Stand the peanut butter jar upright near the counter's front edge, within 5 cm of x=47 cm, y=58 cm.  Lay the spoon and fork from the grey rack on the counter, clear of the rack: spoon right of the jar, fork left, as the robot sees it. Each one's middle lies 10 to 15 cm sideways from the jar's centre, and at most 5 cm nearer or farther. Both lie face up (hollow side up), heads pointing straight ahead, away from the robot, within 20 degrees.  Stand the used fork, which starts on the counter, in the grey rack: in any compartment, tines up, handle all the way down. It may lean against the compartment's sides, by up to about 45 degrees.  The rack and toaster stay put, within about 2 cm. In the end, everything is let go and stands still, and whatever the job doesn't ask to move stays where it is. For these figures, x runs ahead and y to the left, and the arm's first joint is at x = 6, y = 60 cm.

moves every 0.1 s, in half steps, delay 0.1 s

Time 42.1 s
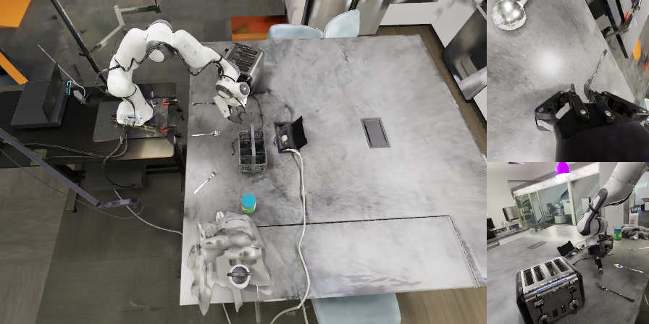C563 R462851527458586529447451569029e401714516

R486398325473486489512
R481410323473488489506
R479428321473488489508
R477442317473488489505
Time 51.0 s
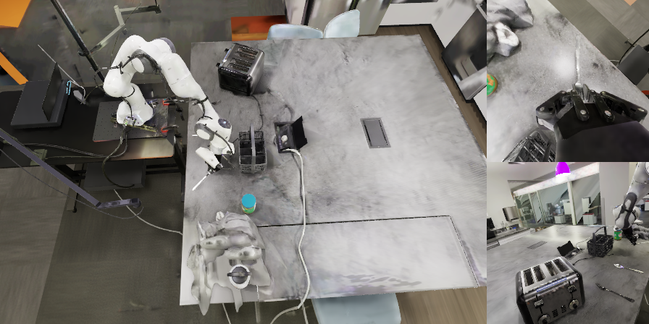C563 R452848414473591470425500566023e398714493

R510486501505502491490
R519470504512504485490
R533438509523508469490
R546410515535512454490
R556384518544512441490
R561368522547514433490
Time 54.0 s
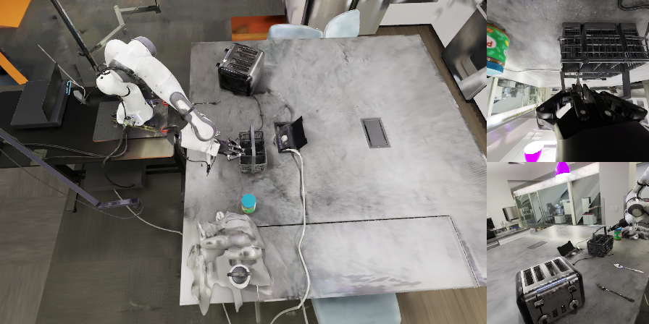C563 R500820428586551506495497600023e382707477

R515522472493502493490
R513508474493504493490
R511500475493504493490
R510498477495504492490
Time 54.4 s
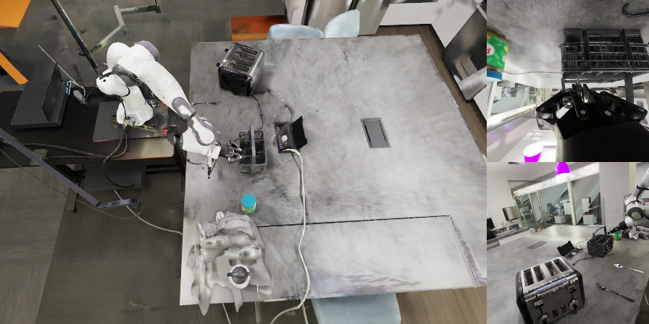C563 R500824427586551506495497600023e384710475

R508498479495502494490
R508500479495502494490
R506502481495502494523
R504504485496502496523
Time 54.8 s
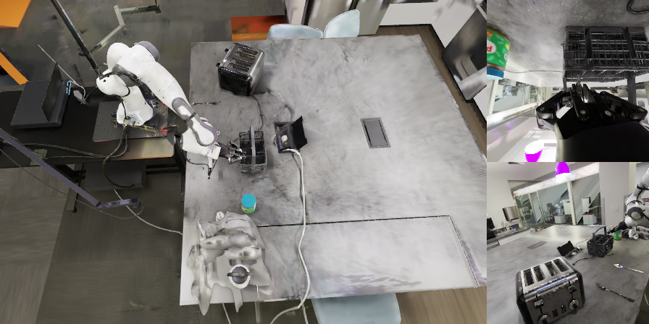C563 R501824426587550504496498600023e384710475

R501504492498500498523
R500502498500500500515
R500498500500500500506
hold
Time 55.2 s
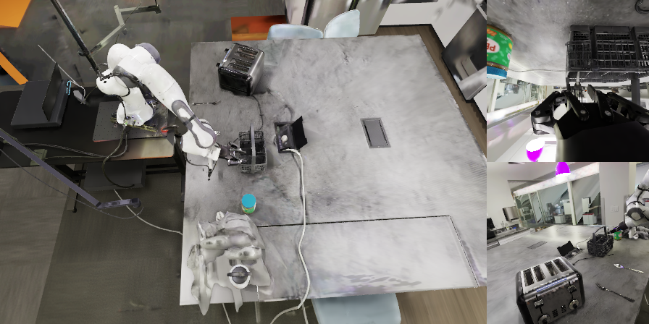C563 R502824424587548503497500600046e385711474

R498498504
R498498504
R498500504
R498500504
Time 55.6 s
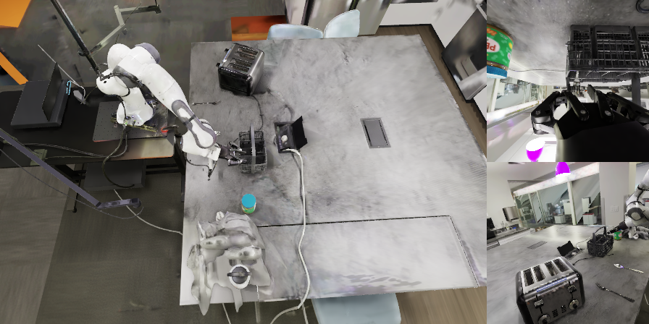C563 R502824424588548503497500600045e385711474

R498500504
R498500504
R498500504
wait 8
R476488501
R458476498
R446460465507504509514
R443446432516506514514
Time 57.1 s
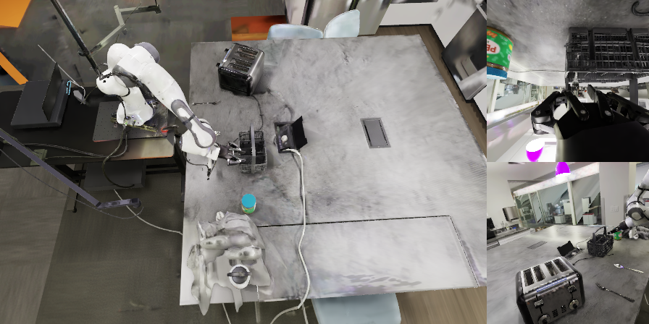C563 R500824424587549503497499600047e384710474

R471450392525512526530
R488464405523512524521
R517480392525518530519
R527496415521516524512
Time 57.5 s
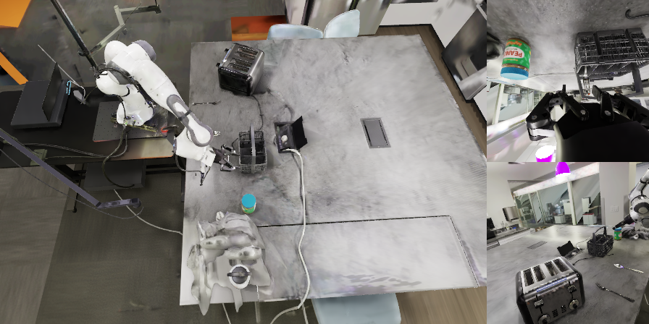C563 R494817412582556505501490600071e381707474

R526508385516530537512
R524514365511540543509
R522516381506536538506
R517510378496544541500
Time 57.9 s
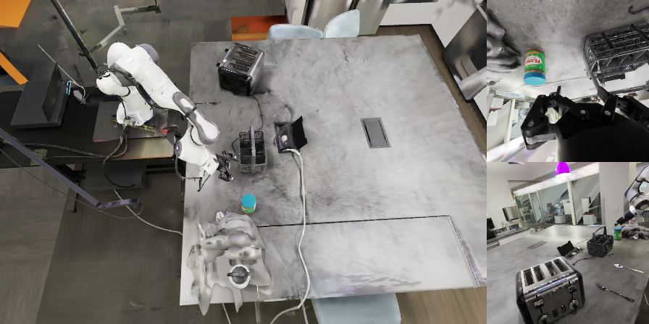C563 R494815398572569501515483597087e384711474

R506510371491552545500
R506528365487556548500
R518542365485554544500
R533558396487538530500
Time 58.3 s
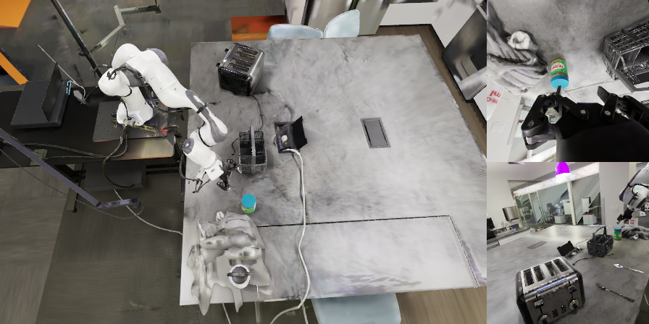C563 R492815382554583485540490591087e392717476

R544572425490522519500
R539560454493510511500
R529538467495506507500
R522516476496504504500
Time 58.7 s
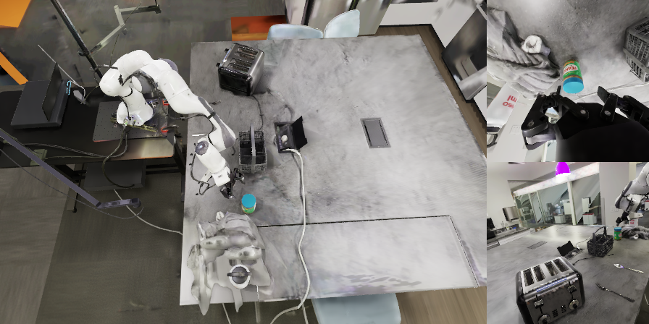C563 R495824373544586476551498586087e400728476

R516502482
R515498486
R511502489
R509506493
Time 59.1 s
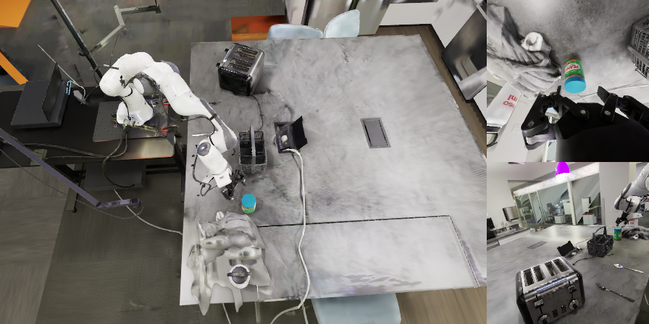C563 R496824371544586474552499586087e401731475

R506510495
R502508496
R500504498
hold
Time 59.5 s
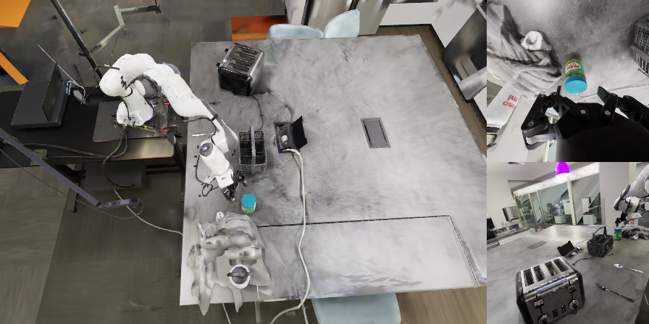C563 R497825370542587474552500585087e402733475

R498496500
R498496502
R498496502
R498498502
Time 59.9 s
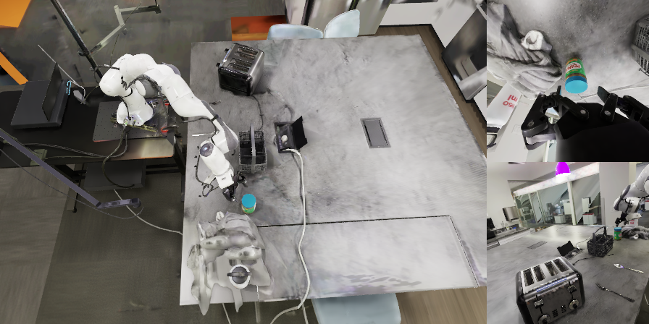C563 R497825370542587474552500585087e402734474

R498498502
R498498502
R498498502
R498498504
R506512499
R514528495
R525548487
R534566480
R539580474
R545586469
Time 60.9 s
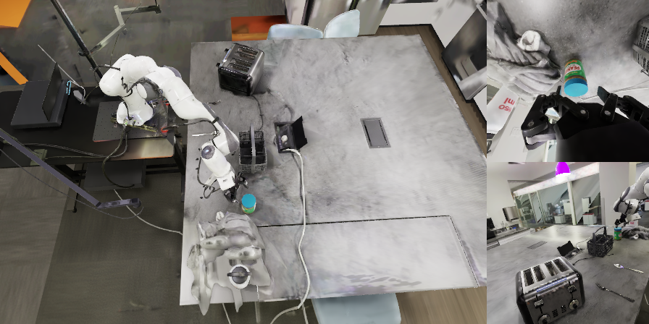C563 R499830369542587475552499585087e402738473

R545580469
R545572469
R540554476
R534540480
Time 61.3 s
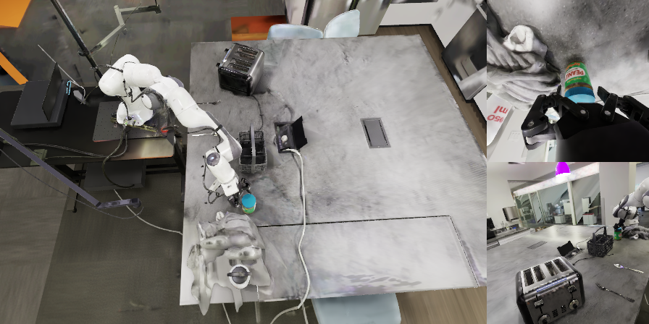C563 R503840366541588475552500585087e404750469

R527524487
R521514492
R515508494
R512506497
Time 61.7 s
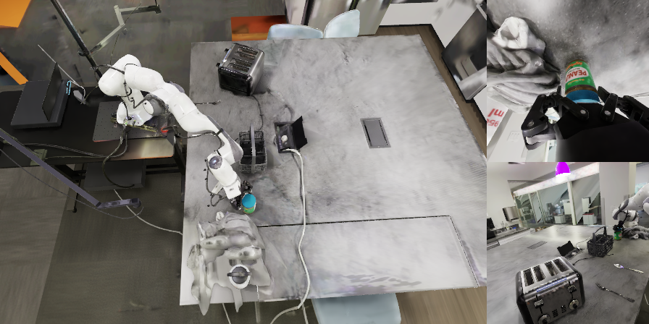C563 R505843365542587474552500585087e403757467

R510506497
R508508499
R506510499500500500460
R504508500500500500460
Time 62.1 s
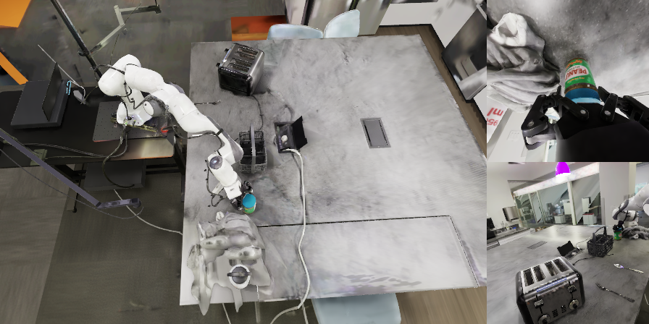C563 R506843364542587474552500585086e403758466

R502504500500500500460
R500502498500500500460
R500502500500500500460
R498502500500500500460
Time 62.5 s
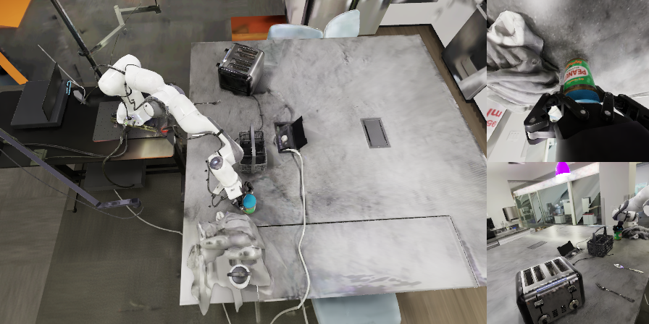C563 R507844364542587474552500585076e403759466

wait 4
R497486506
R493472511
R490448519
R487426528
R485414532
R487408534
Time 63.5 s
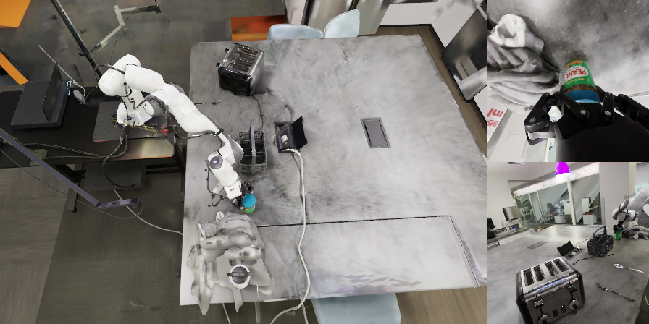C563 R506842365542587475553499585076e403757467

R487424528
R486442522
R484460516
R485468510494498501490
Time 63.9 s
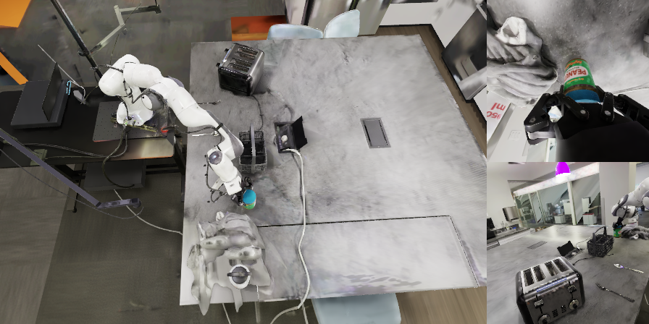C563 R506836368542587476553498585076e404750469

R489468507494498501490
R493466507494496499490
R493468509
R487478507
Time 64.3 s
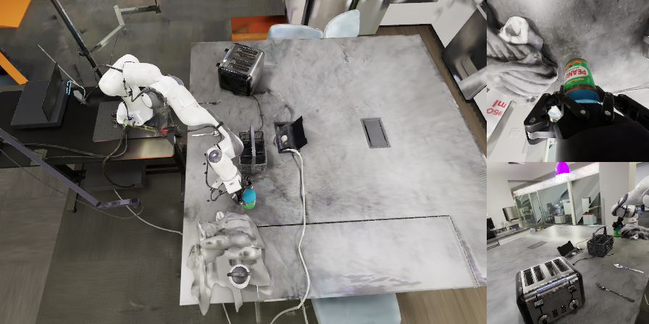C563 R506834368543587474552500585076e404747470

R482494504
R482508502
R488516499
R496516498
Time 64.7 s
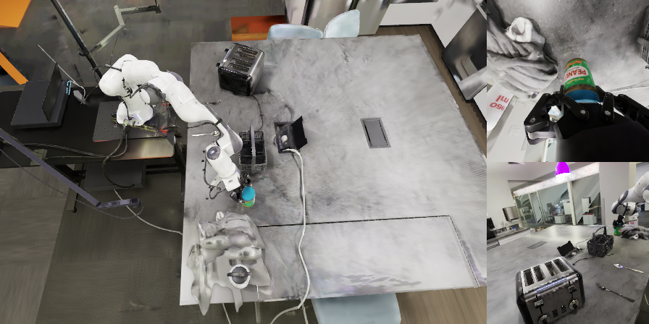C563 R504830369543587474552500586076e404743471

R504508498
R510502499
R512498497
R510498497
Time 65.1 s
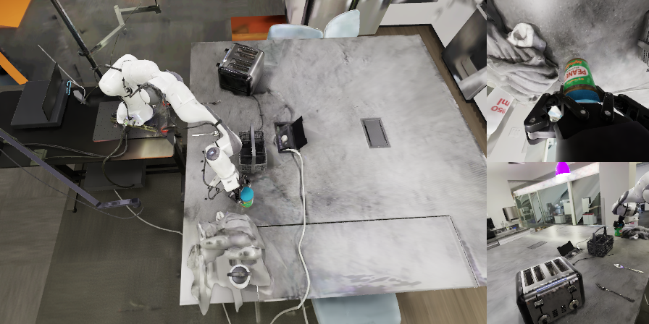C563 R503832369542587474552500585076e404743472

R510500495
R508500495
R508500495
R506500495
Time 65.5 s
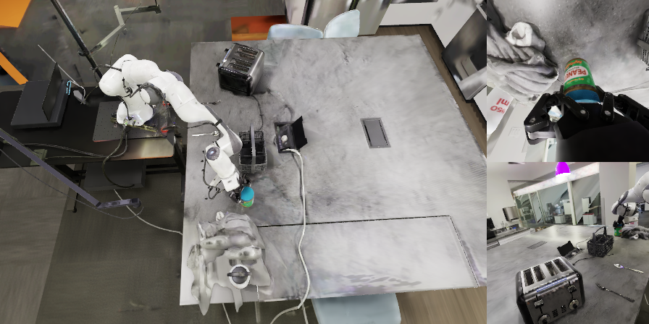C563 R504832370542587474552500585076e404743472

R506502495
R504504496
R502504496
R500504496
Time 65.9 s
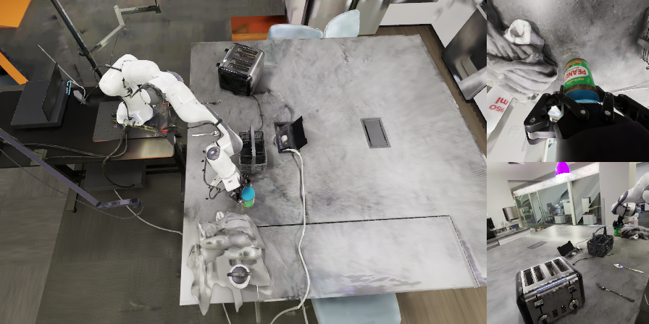C563 R505832370543587474552500586076e404743472

R498500496
R498498496
hold
hold
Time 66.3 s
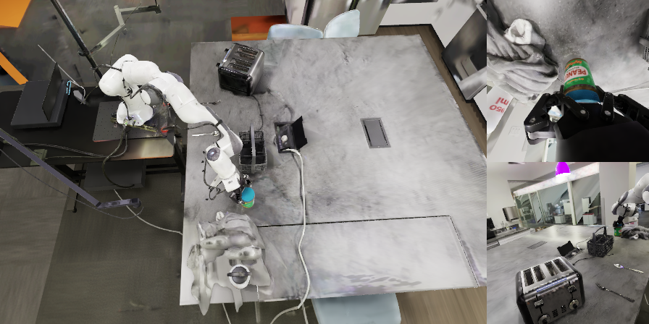C563 R504832369543586474552500585076e404744471

hold
R500502504
R500502504
R498502504
R498502504
R484502522502496502490
R470502541502490502490
R438500579504478504490
R409494610506470503490
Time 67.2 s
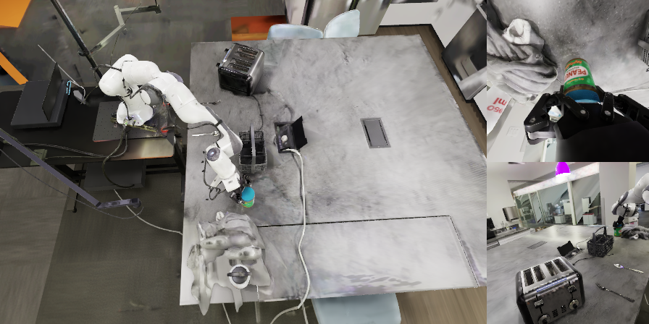C563 R504833370543587475550500587076e403742472

R382486643506464503490
R365480665509458505490
R353478684509456505490
R347478693509454507490
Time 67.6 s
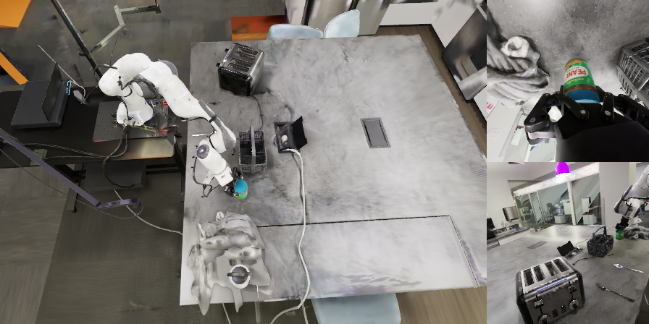C563 R494835384546587485534498594076e398727474

R346478697507452505490
R348478697505452506490
R352478695504452504490
R355478692502452504490
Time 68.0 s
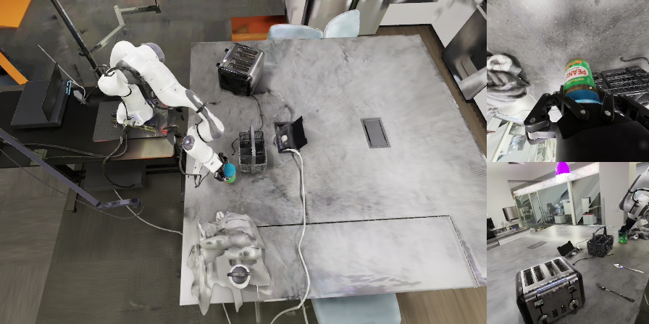C563 R478834408546589500511494599076e387710479

R362478694502452504490
R368478693502450502490
R378478696502450500490
R384478697502448500490
